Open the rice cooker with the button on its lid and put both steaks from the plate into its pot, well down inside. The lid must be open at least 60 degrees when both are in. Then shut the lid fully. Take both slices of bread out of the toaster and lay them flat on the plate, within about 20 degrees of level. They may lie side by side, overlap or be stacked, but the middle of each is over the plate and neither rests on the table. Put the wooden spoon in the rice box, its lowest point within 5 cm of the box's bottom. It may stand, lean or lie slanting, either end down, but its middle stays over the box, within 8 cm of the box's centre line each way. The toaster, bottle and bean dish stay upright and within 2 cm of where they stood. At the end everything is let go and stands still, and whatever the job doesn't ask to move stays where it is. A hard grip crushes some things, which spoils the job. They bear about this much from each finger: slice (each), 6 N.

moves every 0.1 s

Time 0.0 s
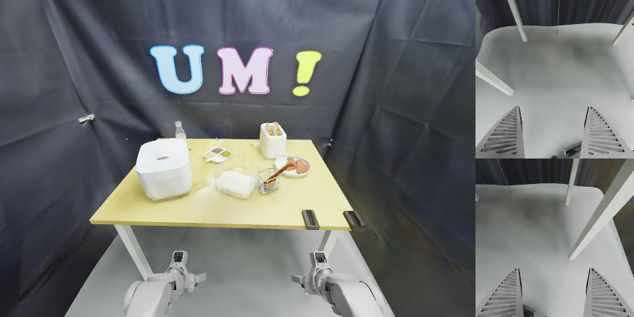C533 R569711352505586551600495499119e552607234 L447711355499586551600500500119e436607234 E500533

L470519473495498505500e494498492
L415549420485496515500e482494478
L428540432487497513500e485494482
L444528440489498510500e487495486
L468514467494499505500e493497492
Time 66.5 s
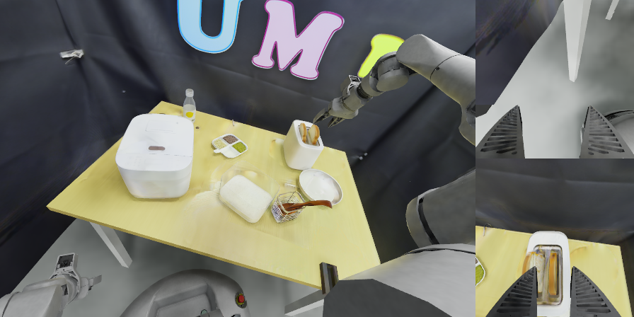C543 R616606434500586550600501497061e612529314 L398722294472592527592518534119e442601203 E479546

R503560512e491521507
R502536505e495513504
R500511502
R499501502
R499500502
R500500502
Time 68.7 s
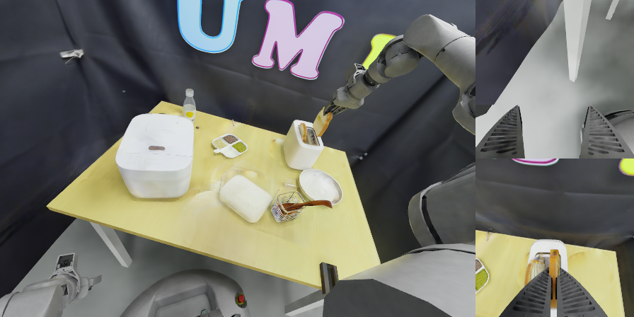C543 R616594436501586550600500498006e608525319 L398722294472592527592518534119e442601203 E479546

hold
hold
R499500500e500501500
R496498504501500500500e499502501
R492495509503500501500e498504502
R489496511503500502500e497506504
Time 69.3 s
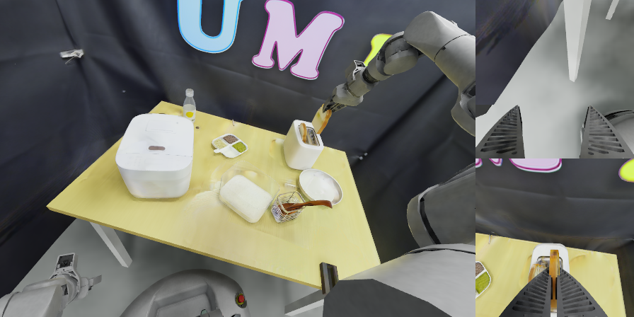C543 R614591439500585553600501498006e608526319 L398722294472592527592518534119e442601203 E479546

R488496513503501502500e495508505
R487495516504501502500e494510506
R485497515504501503500e495512505
R488499514504502503500e495513504
R490498514505502504500e495515503
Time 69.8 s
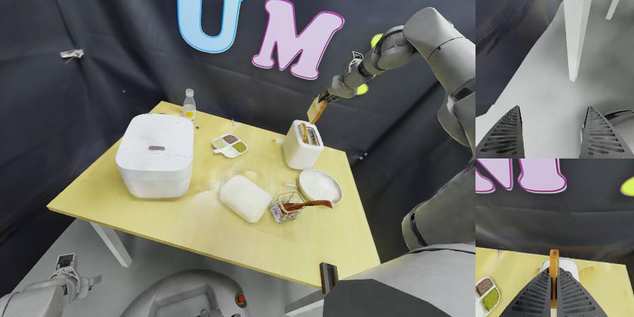C543 R608584447497579561600507496006e605530322 L398722294472592527592518534119e442601203 E479546

R491498512504503505500e496516502
R498503508503504504500e497516501
R500500507504504504500e498516499
R504503504503505504500e499517498
R507507501502505504500e499515498
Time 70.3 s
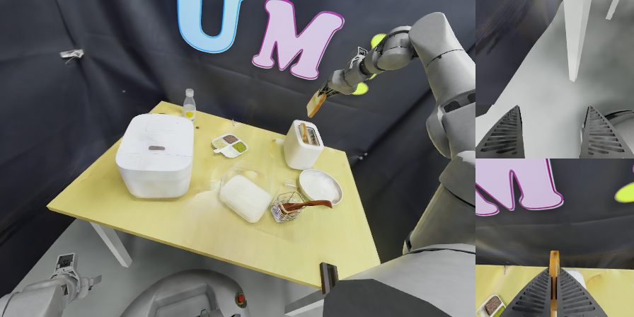C543 R608580452495574567598516489006e604536322 L398722294472592527592518534119e442601203 E479546

R508505501502505505500e500514497
R510506499502505504500e501512497
R509505499501504503500e501511497
R506508498500503502500e501508498
R504503500e501505498
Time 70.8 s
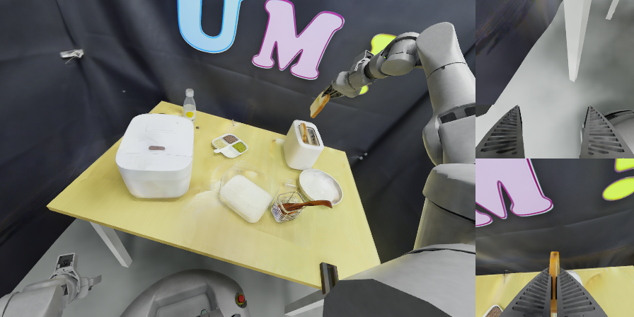C543 R613580452497571570596521483006e604540321 L398722294472592527592518534119e442601203 E479546

R501503500e500503499
hold
hold
hold
hold
R498501500501500501500e501502498
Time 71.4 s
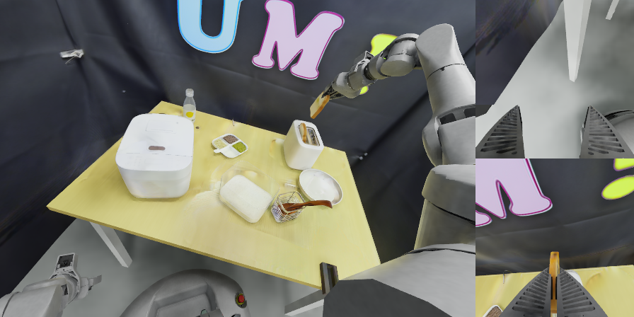C543 R612580452496571570596522483006e604541320 L398722294472592527592518534119e442601203 E479546

R494501500501499503500e502505497
R488503500501499504500e502507497
R484501499502498505500e502511494
R480503497503498506500e504515492
R477505495503498508500e505518489
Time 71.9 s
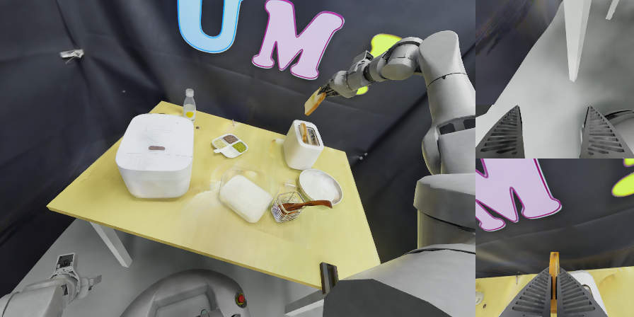C543 R605578451488567574594532487006e606545317 L398722294472592527592518534119e442601203 E479546

R480506492503498508500e506519487
R484504489503498508500e507519484
R487502485503499508500e508519482
R492499483503500508500e509519479
R497498480503500508500e511518477
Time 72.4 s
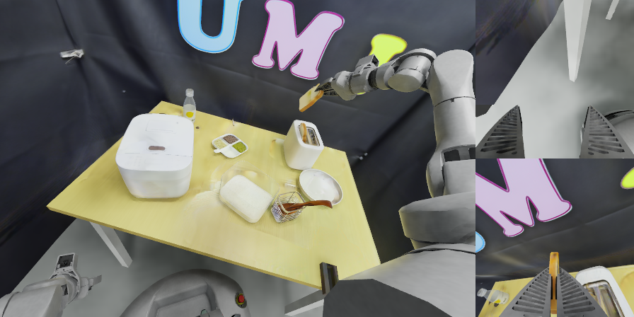C543 R599573446476557579587548492006e610554309 L398722294472592527592518534119e442601203 E479546

R502495478503501507500e512516474
R507493477503501506500e513514473
R510491476503502505500e513511473
R512488476503502504500e513509472
R513489476503502503500e512507474
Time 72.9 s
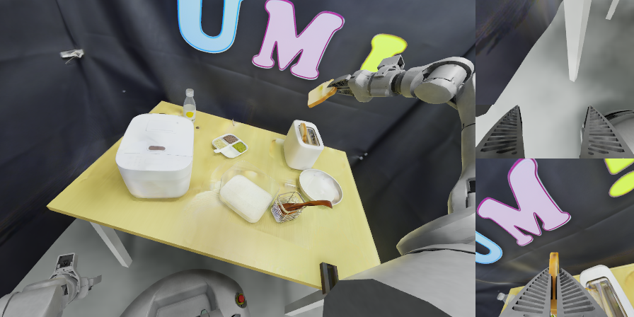C543 R605562435473547584582558494006e616558297 L398722294472592527592518534119e442601203 E479546

R512489478503502502500e511505476
R510490481502501502500e510502479
R509492484501501501500e508500483
R506493488e506500487
R503497493500501500500e503500492
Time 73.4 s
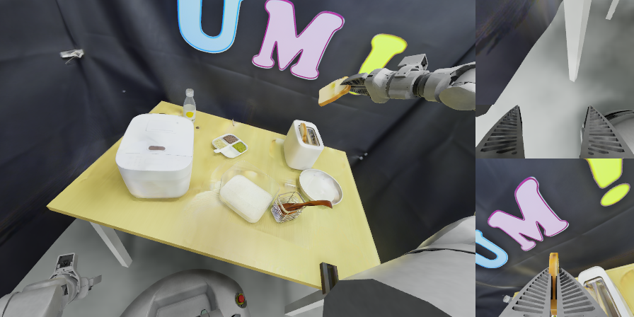C543 R610556427474543587580560494006e620559288 L398722294472592527592518534119e442601203 E479546

R500499497e501501496
hold
hold
hold
hold
R499507497500500503500e499505496
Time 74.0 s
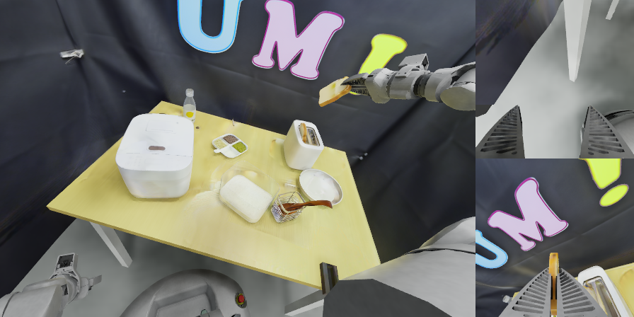C543 R610556426475543587580560494006e621559288 L398722294472592527592518534119e442601203 E479546

R498529488497501510500e499518484
R498556474493504518500e497531466
R506577457489509524500e495539447
R519589440486514527500e493538429
R532591426484518528500e490530418
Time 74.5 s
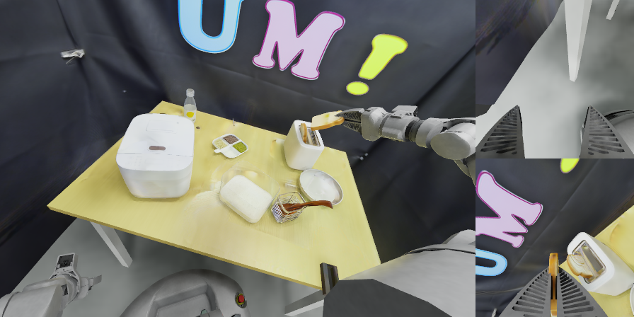C543 R614584407470544584550583474006e619574265 L398722294472592527592518534119e442601203 E479546

R541584416484520526500e487518415
R544570416485520521500e486507420
R539552427487518515500e487498435
R525531451491512509500e491496459
R510514478496505503500e496497483
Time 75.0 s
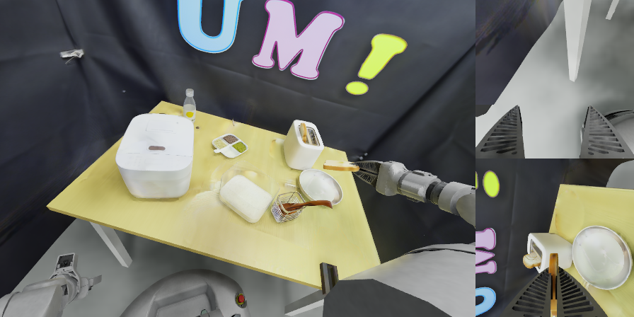C543 R631609376479554582514584448006e614577234 L398722294472592527592518534119e442601203 E479546

R502504495
hold
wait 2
R504507504e499502504
R510527512501501500500e496509513
R511552520502502501500e491517523
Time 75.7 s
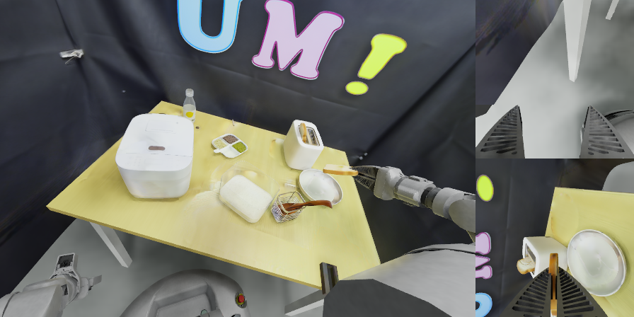C543 R634618377481554582513584448006e613579236 L398722294472592527592518534119e442601203 E479546

R507568523e488521530
R498571520500499500500e488520533
R490562516499497500500e490516531
R489539511e493510522
R494514506e497504511
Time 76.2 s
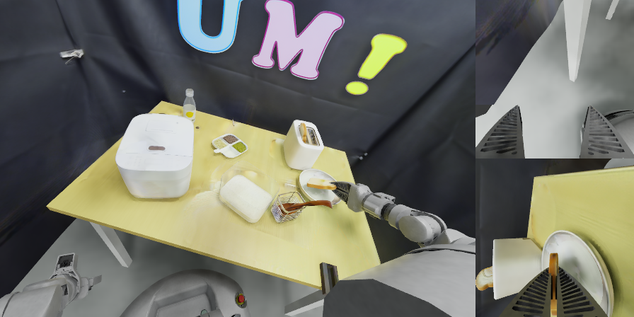C543 R633647384480554582513584447006e608587247 L398722294472592527592518534119e442601203 E479546

R496501503
R497500501
R497501501
R497501501
R497501501
R497501500
hold
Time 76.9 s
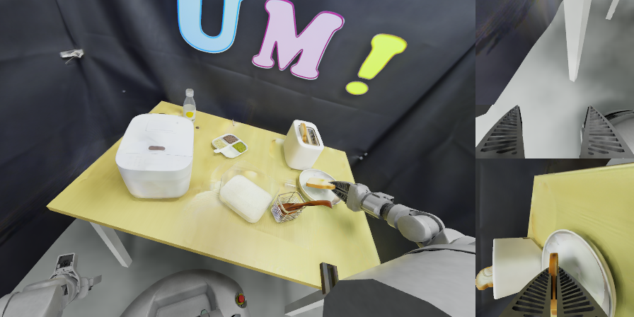C543 R633647384480554582513584448006e608587248 L398722294472592527592518534119e442601203 E479546

R499500500500499500540
R499499500500499500540
R500500501500500500540
R500500500500500500528
R500500500500500500517
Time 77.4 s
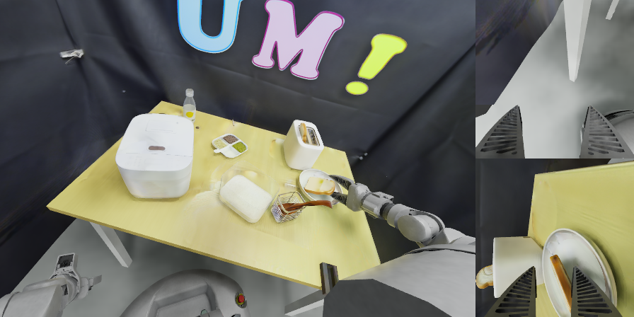C543 R632647385479554582514584448068e608587248 L398722294472592527592518534119e442601203 E479546

R501500500500500500505
hold
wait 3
R503493488e501497489
R508479464e503491467
R509477456e503489461
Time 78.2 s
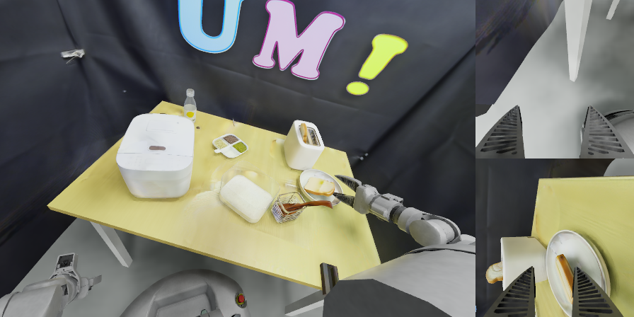C543 R635640378479553582514585449070e609585243 L398722294472592527592518534119e442601203 E479546

R504492471e501493477
R500501489
R500500498
hold
hold
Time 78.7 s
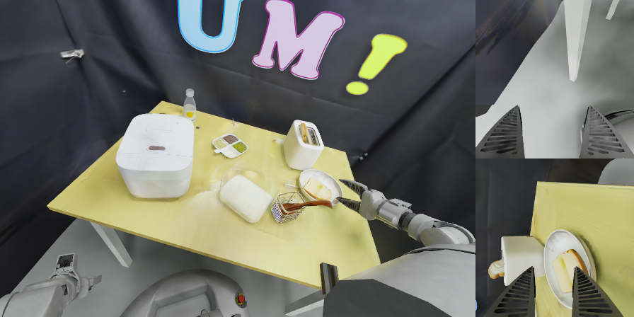C543 R635640373479554582514584448070e609583239 L398722294472592527592518534119e442601203 E479546

hold
R489493511500495496500e502500507
R463476539502484487500e509499528
R438452569505472474500e517494553
R430431583507466463500e521486569
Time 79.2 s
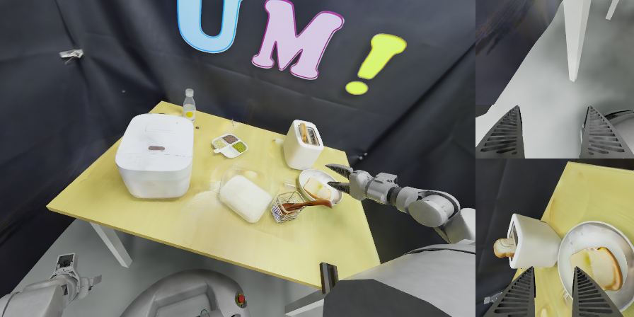C543 R619629389472558576548577458070e613582250 L398722294472592527592518534119e442601203 E479546

R443419579509468458500e520478572
R463421565510476461500e515475561
R481442542508486474500e508481539
R492472519505494489500e503491517
R499493506502499497500
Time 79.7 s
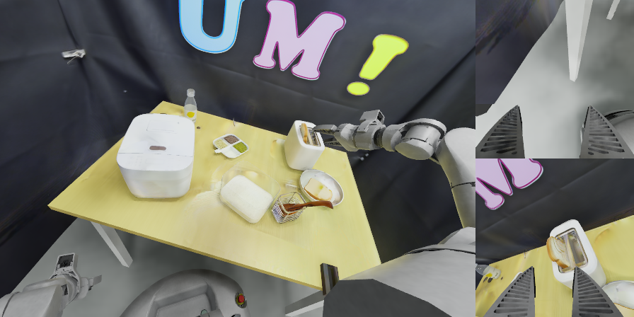C543 R606603410477561576586550486070e618574272 L398722294472592527592518534119e442601203 E479546

hold
hold
hold
R498501505500499495500e500498506
R493500515500495485500e499494519
R491491527500491474500e498488534
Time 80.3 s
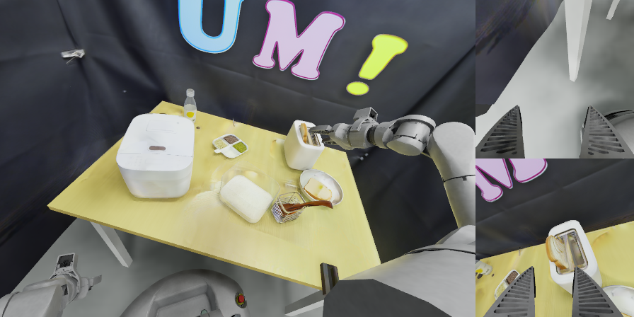C543 R604606413483565574592536489070e618573275 L398722294472592527592518534119e442601203 E479546

R497478534502491467500e498482540
R506466534505493468500e499481534
R507468524504496478500e500485523
R504481512502498491500e500492511
R502492504501500497500
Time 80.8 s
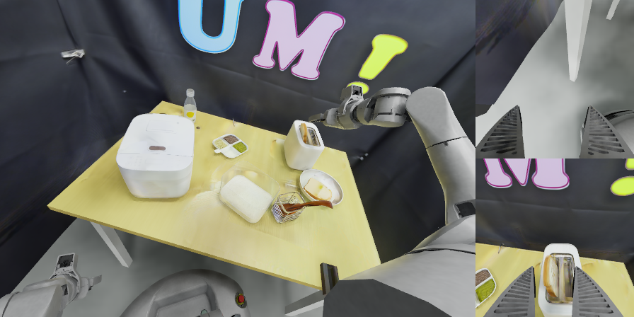C543 R606596424502565576600500498070e617566288 L398722294472592527592518534119e442601203 E479546

hold
hold
hold
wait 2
R499506504e499501501
R499518513500501502500e495504505
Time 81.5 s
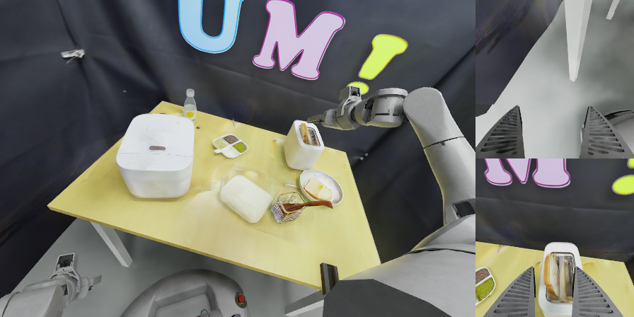C543 R605599425502565576600500498070e616567289 L398722294472592527592518534119e442601203 E479546

R503530525501502502500e491507510
R504536532501503501500e488508514
R504534533e487507515
R505524530503501499500e489505513
R505512521503501499500e493503509
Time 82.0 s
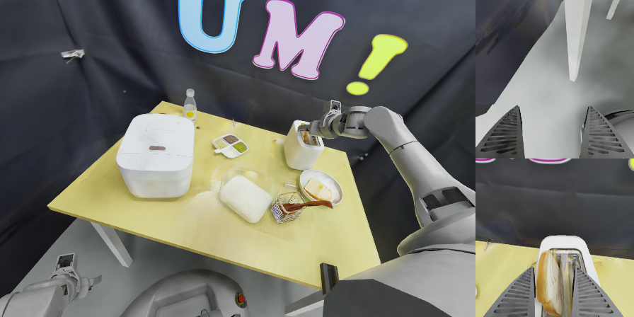C543 R605618437503566575600500496070e611570294 L398722294472592527592518534119e442601203 E479546

R503501511e497501504
R503496505
R503497503
R503498502
R503498502
R502498502
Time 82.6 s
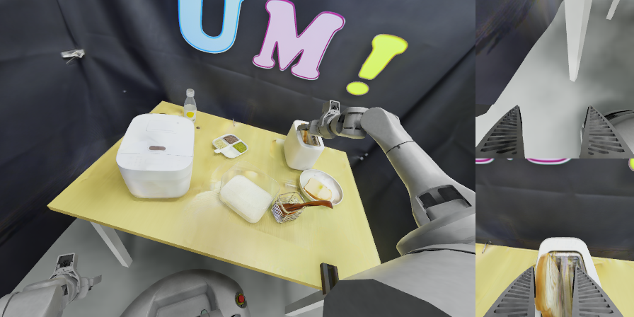C543 R605618439503565576600500495070e610571294 L398722294472592527592518534119e442601203 E479546

R502499501
hold
hold
R501500500500500500460
R500499500500500500460
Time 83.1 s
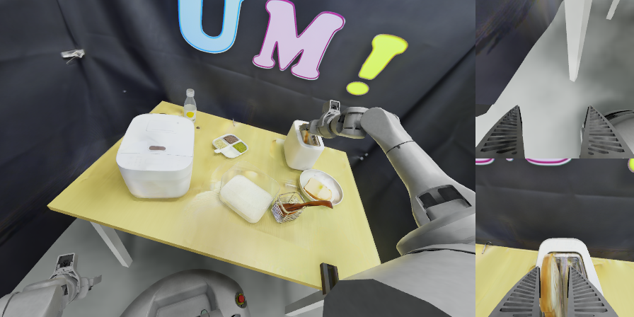C543 R605618439503564576600500495038e610571294 L398722294472592527592518534119e442601203 E479546

R501499500500500499460
R501499500500500500483
R500500500500500500493
hold
hold
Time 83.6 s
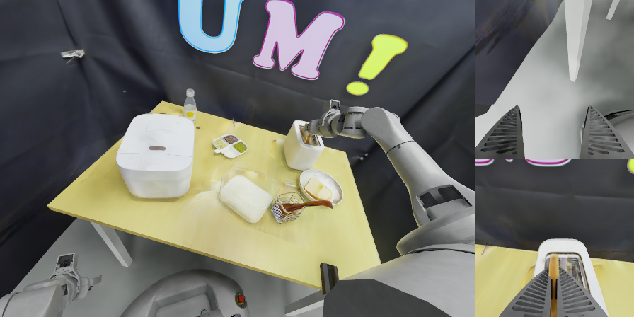C543 R606618439504564577600500495007e611571294 L398722294472592527592518534119e442601203 E479546

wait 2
R500482502e501493506
R500442504500501500500e503478519
R499406503e504465527
R499413501501499499500e504468523
R499454501e502483512
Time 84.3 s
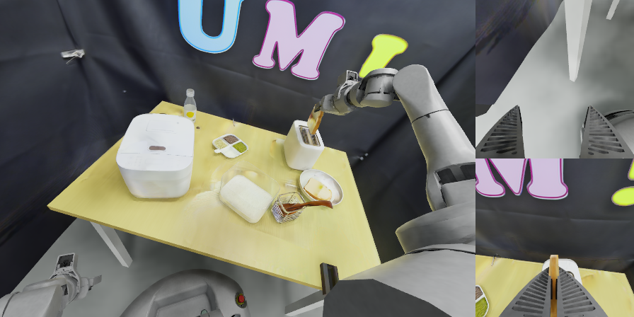C543 R606590439505565576600499495007e612560302 L398722294472592527592518534119e442601203 E479546

R499486501
hold
hold
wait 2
R496502499500499503500e500502498
R491506498501500509500e500509494
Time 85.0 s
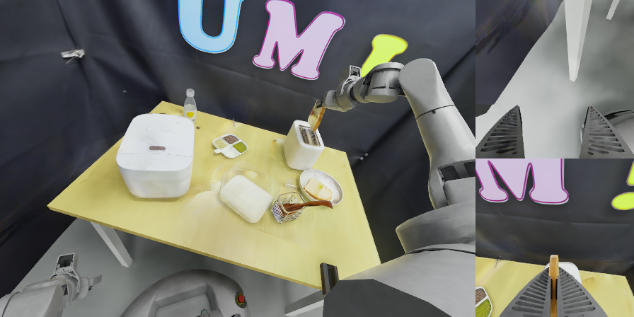C543 R605587439502564577600502495007e612560302 L398722294472592527592518534119e442601203 E479546

R487512496502502516500e498518487
R488518492503504522500e498526480
R499521487504507527500e498531471
R517523481505510529500e499534462
R541523473505514529500e501532454
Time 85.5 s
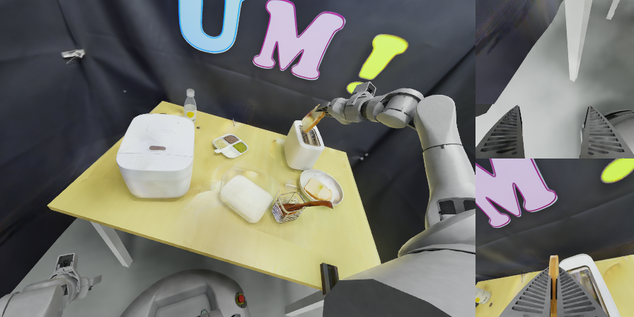C543 R608590434486553584588545487007e612572290 L398722294472592527592518534119e442601203 E479546

R564522464505518527500e502528449
R583519456505521523500e503523445
R591516449505522518500e503517446
R588512448505520513500e503511451
R572508454504516509500e502506461
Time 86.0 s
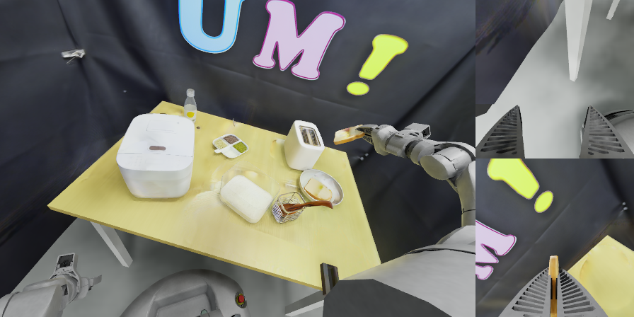C543 R649593413500540592560574468007e614580267 L398722294472592527592518534119e442601203 E479546

R546506469502510505500e502502475
R519505486500504502500e501500489
R505502496
R502500499
R502500499
R502500499
R502500499
R502500499
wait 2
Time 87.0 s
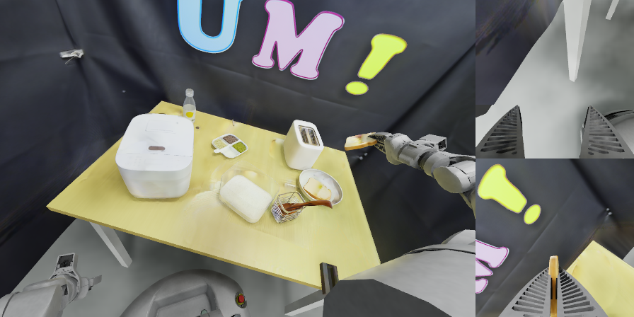C543 R657594408504539592555576465007e614581261 L398722294472592527592518534119e442601203 E479546

R494515493499500504500e497504495
R476551474495498516500e489512483
R454584452492497528500e480520470
R441595437491497534500e473522462
R444577438493499532500e472519464
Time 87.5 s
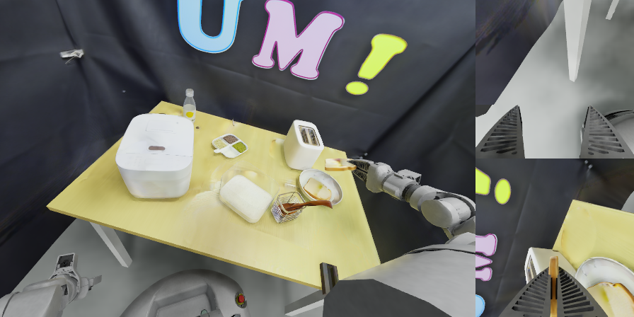C543 R639622389484545588524588459007e607587251 L398722294472592527592518534119e442601203 E479546

R462548456495500522500e480512475
R483521480498499509500e491504489
R494506494
R496502499
R497502499
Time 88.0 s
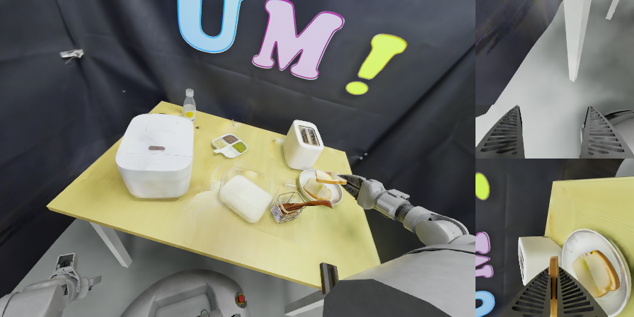C543 R633631381478544587511590457007e603590245 L398722294472592527592518534119e442601203 E479546

R497502499
R497502499
R498502500
R498501500
hold
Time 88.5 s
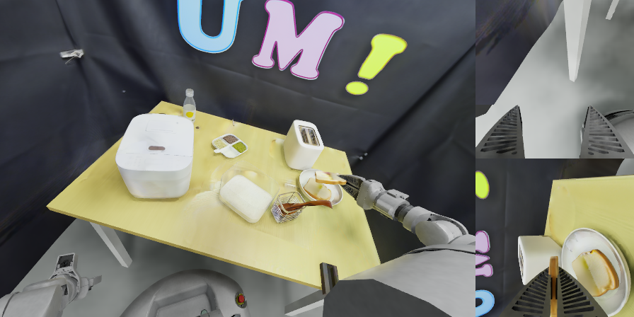C543 R632631381478545587512590457007e603590246 L398722294472592527592518534119e442601203 E479546

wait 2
R501505503e499501503
R505517508e500502512
R508528515501501500500e500503522
R507533518e500503526
R504530516e501501526
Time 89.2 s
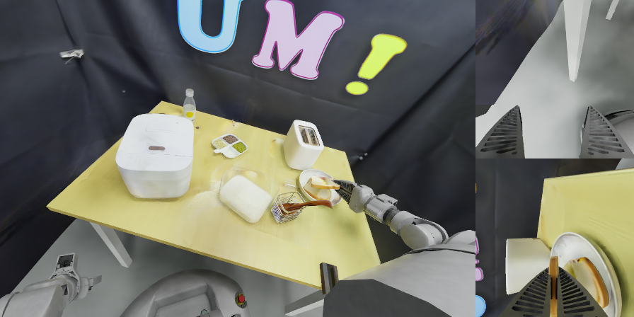C543 R634645385478545587512589456007e603591252 L398722294472592527592518534119e442601203 E479546

R503518511500500501500e501500520
R502504507e501499511
R501498505
R500498503
R500498502
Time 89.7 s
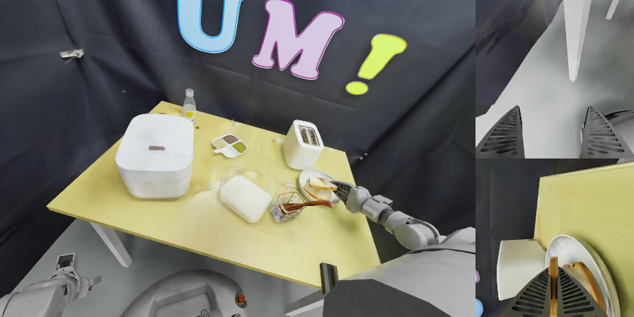C543 R635648387478545586511589456007e603591257 L398722294472592527592518534119e442601203 E479546

R500498502
R500498502
R500498502
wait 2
R500499500500500500540
R500499500500500500540
R500499500500500500535
R500499500500500500516
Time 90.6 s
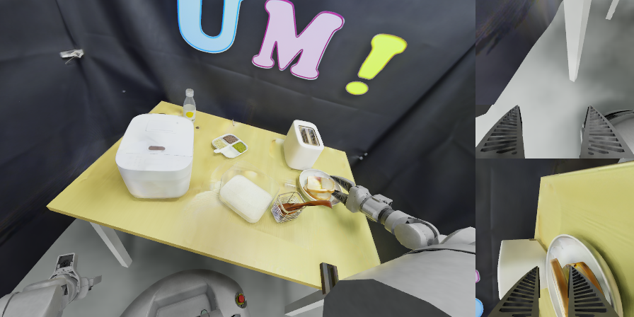C543 R635648387478545586512589456056e603591257 L398722294472592527592518534119e442601203 E479546

R500499500500500500507
hold
hold
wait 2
R504493487e501499488
R509479464e503496468
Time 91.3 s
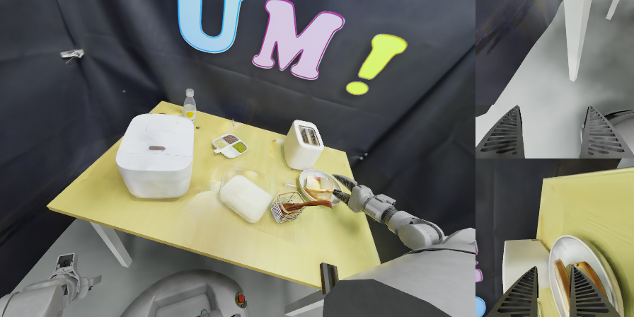C543 R636643384478544587511590457059e604590255 L398722294472592527592518534119e442601203 E479546

R509479456e502495462
R503494472e501497477
R499503490
R498503498
R499502499
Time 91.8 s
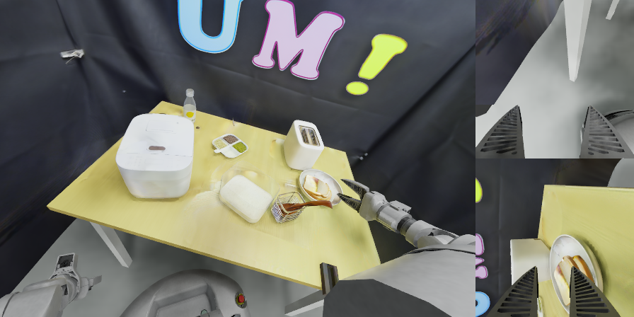C543 R638640375478545587512589457059e605589245 L398722294472592527592518534119e442601203 E479546

R499502499
R499502499
hold
R502501499500500498500e501499497
R509499498501499492500e504495489
R516495497502498484500e509489480
R516488497504495477500e513482472
R507480498506490473500e516477469
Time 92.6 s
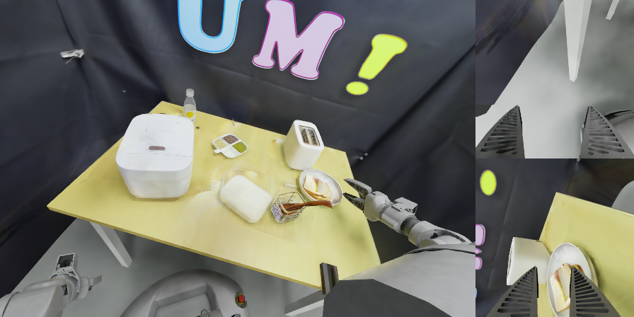C543 R642636375483545588535586463059e608584238 L398722294472592527592518534119e442601203 E479546

R491475498508486473500e517473469
R474473497509482475500e516471470
R462476494508480479500e514472475
R460481493507482484500e511477481
R471489494505488490500e506485488
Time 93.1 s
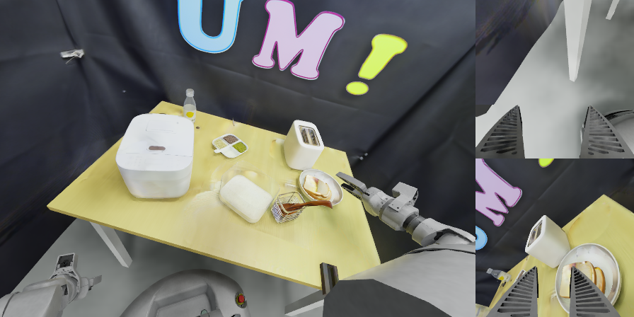C543 R627625372472539588570571491059e615572226 L398722294472592527592518534119e442601203 E479546

R489496497502495496500e503493495
hold
hold
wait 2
R505495501501499496500e502496499
R514485498504496489500e509486496
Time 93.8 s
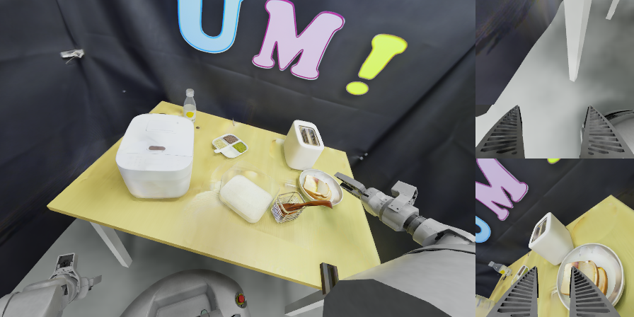C543 R626623371471539587575566496059e617568225 L398722294472592527592518534119e442601203 E479546

R521468496507491480500e517472494
R516457493509483472500e523458495
R497454489509473468500e527449499
R473462481507464466500e527443505
R453478469503458467500e524442510
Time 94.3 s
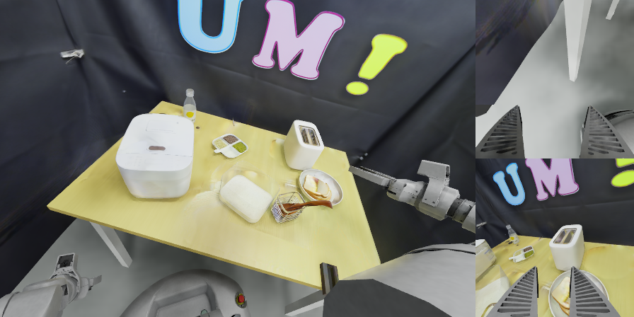C543 R625603365454544577589519542059e627548225 L398722294472592527592518534119e442601203 E479546

R441497454499453470500e520445516
R440512441495452475500e516451520
R453520436492457480500e512460521
R469520442491467486500e508471518
R484514462494480492500e504483512
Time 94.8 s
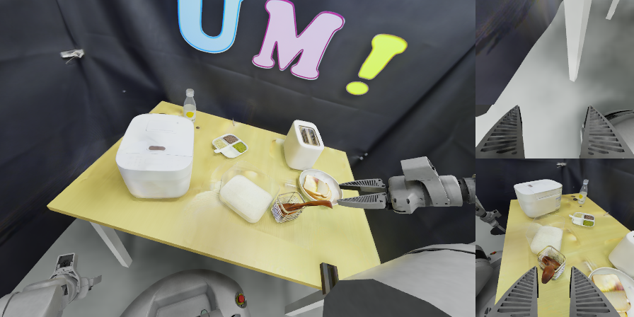C543 R603608338435569530542499591059e634528232 L398722294472592527592518534119e442601203 E479546

R493506484498491497500e502493506
R498501497
hold
hold
hold
R495511505500501500500e500504502
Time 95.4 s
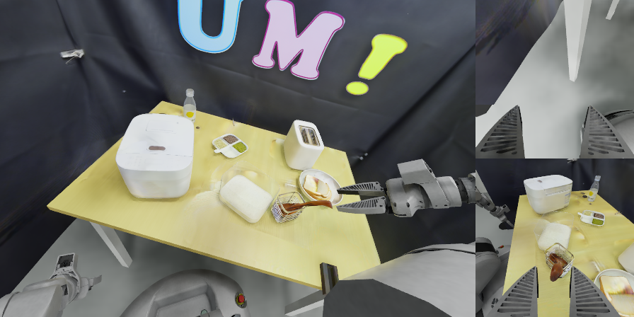C543 R601610335434571526537500593059e634527234 L398722294472592527592518534119e442601203 E479546

R483535513500504500500e500516506
R472552518500505500500e499525509
R473541517501503500500e499522509
R485516512e500511506
R496502506
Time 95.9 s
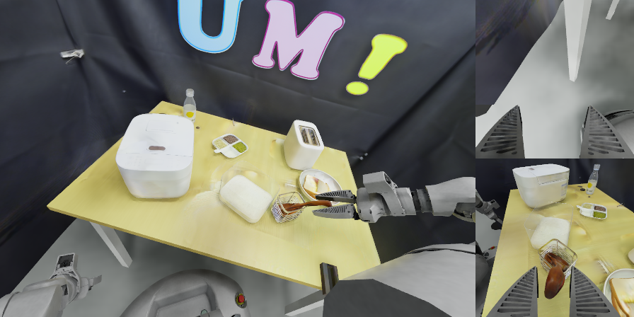C543 R593626340436571530541499591059e634534237 L398722294472592527592518534119e442601203 E479546

R500500502
hold
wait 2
R500500501499501500460
R500500501499501500460
R499498501500500500461
